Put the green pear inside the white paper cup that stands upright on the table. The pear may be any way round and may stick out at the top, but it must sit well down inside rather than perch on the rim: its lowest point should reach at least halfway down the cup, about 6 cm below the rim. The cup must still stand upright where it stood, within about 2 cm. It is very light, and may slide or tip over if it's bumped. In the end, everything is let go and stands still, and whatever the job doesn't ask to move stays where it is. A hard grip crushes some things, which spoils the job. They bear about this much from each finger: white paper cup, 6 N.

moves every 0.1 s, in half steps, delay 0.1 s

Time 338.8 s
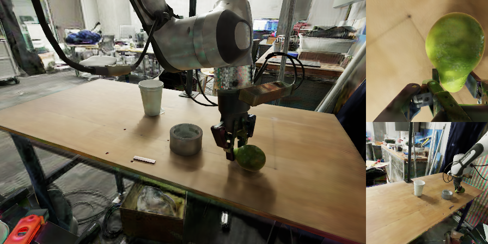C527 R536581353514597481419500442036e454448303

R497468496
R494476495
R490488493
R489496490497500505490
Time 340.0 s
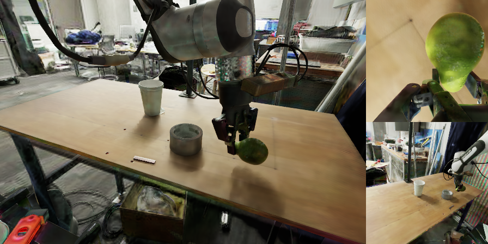C527 R536576352513597481419500442036e452446301

hold
hold
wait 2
R496456507
R491410513
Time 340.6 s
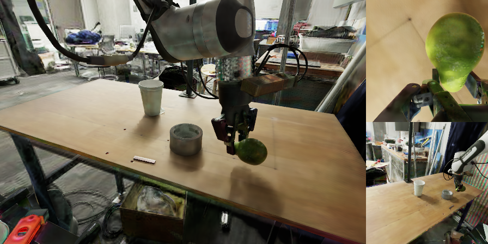C527 R535576352513597481419499442036e451445301

R485392521500498504490
R481388528500498509490
R480404530500498513490
R482418531501498516490
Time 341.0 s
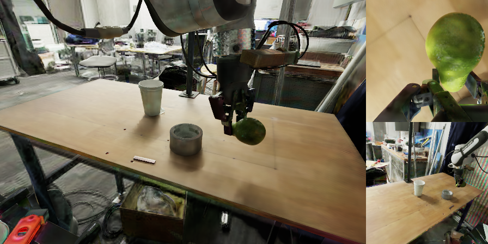C527 R532562355510598482419497441036e446442299

R493452523501498512490
R503476515501498507490
R510496507
R512504504
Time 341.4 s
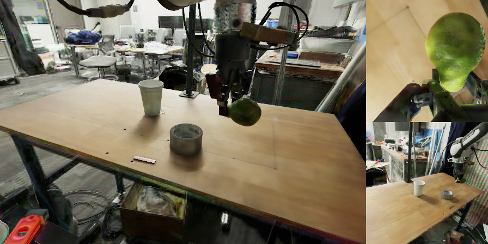C527 R529553358505598482420493440036e443440298

R512504504
R513504505
R512504506
R510504507
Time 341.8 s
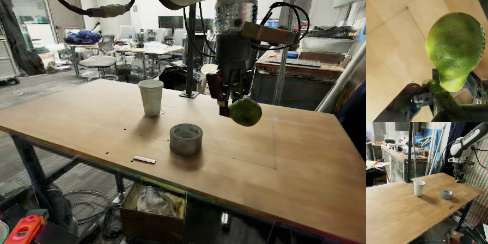C527 R529553358504598482420493440036e444440298

R508506506
R504504505
hold
hold
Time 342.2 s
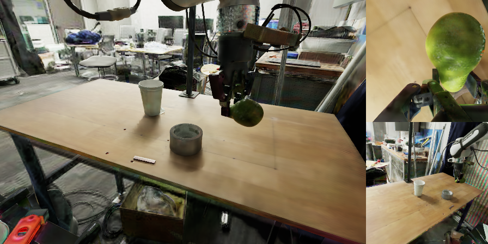C527 R531554359504598482420492440036e445441299

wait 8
R493500501501500503490e498500499
R479504510503500508490e501500503
R458506525508496520490e504504505
R432508544515494532490e509506509
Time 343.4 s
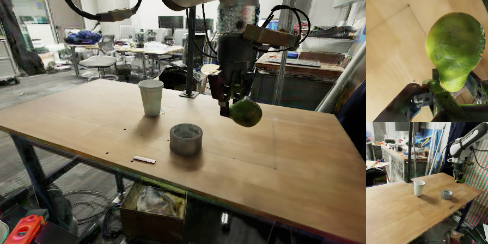C527 R529554359501598483420491440036e445441299

R412506565522490545490e513512514
R395502585529486553490e519516519
R382494606537482560490e524520524
R373482624546478564490e529524526
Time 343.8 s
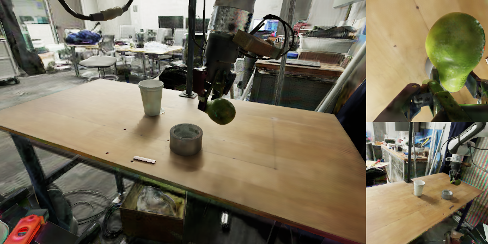C527 R514554368479598494427480435036e445442300

R371466636553476563490e530528529
R376448641560474562490e532528530
R386432639565474558490e530530529
R401420631565476554490e531530527
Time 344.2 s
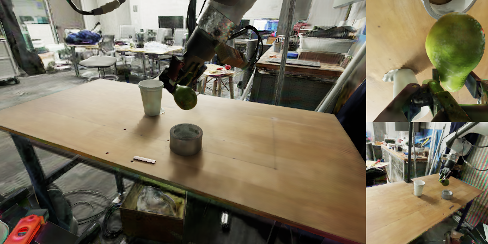C527 R492547388447583515443478421036e448444302

R417418617562480546490e529528526
R437422600555484537490e527526523
R455438578545488530490e523524521
R477460553533492519490e519520516
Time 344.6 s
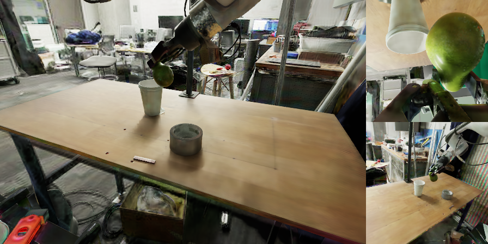C527 R477533405427560532456493411035e450446305

R493486530517496511490e515516515
R503502515507498504490
R507510508
R508512506
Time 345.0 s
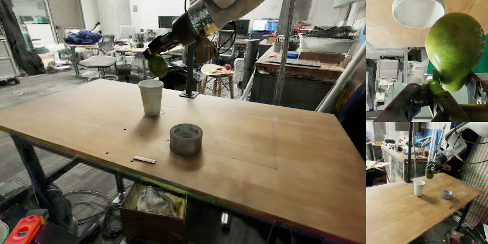C527 R474528410422552535459500409035e451447306

R506514505
R506514505
R507514504
R507510504
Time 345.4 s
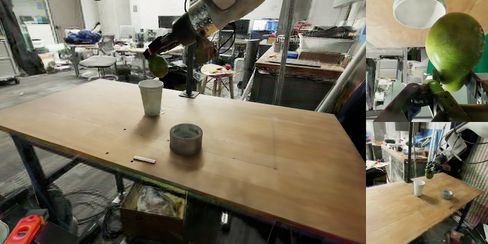C527 R474528410422552535459500409035e452448306

R506506501
R504502502
hold
hold
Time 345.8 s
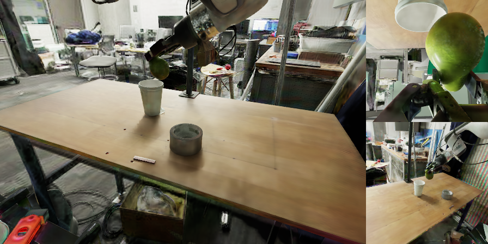C527 R475530411422552535459500409035e452449307

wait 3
R485498524506502514490
R471496552511502526490
R471498548510500525490
R468508558514498530490
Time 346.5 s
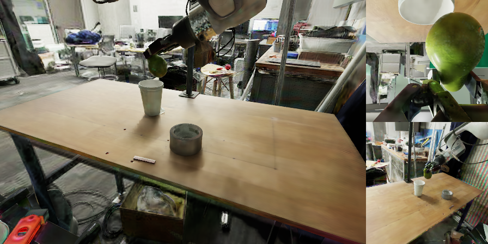C527 R473528415420546538457500410035e453450308

R468510567516498535490
R477520553515498532490
R488530537512496524490
R497546519508496515490
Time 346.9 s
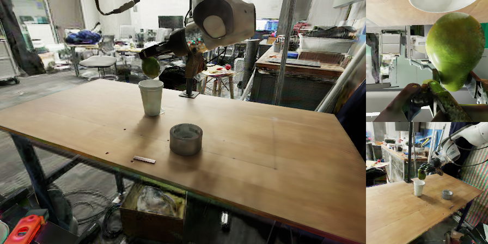C527 R468531423414531541457500410035e458456313

R502554510504498509490
R502554505502498505490
R502550505
R502540505
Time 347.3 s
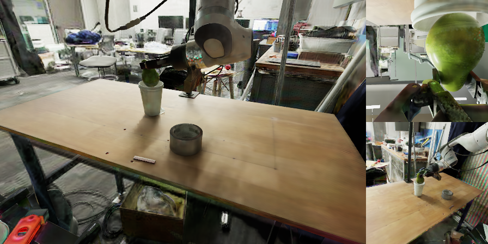C527 R467538424413526541458499409035e462462315

R502536505
R502534505
R502532505
R503528506
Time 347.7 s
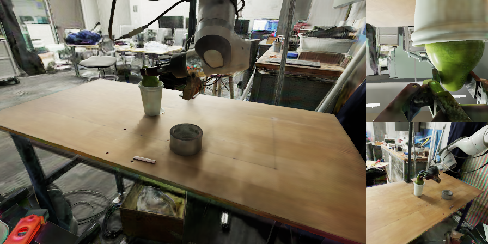C527 R467544424412524540458499409035e464466317

R503528506
R503528506
R504530505
R503530504
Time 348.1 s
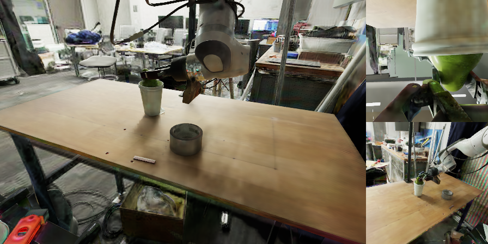C527 R467546424412523541458499409035e465467317

R503526504
R503520504499500493490
R503516504499500493490
R503514504499500493490
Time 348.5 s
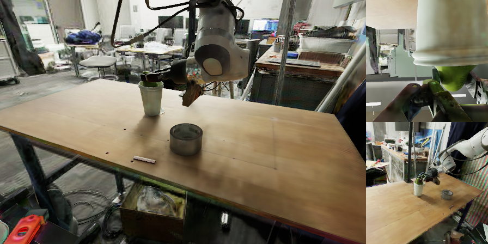C527 R467548424412523541458499409035e466468318

R503512504
R501512503
R500510500
R499508497
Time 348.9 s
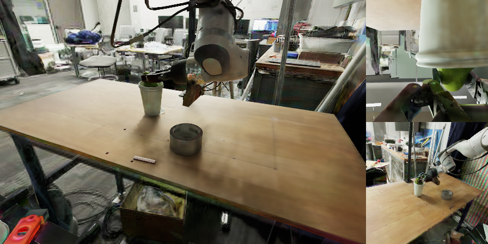C527 R468549425412525541457500410035e466468318

R499504497
hold
hold
hold
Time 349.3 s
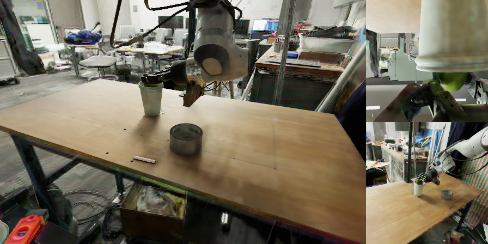C527 R468550425413526541458500409035e465468318

hold
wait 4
R501498498499500502514
R501500498499500502509
R501500498499500502509
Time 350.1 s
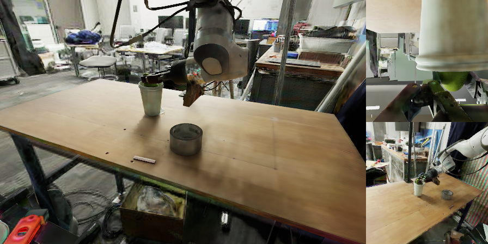C527 R468550425412526541458500409038e465468318

hold
hold
hold
hold
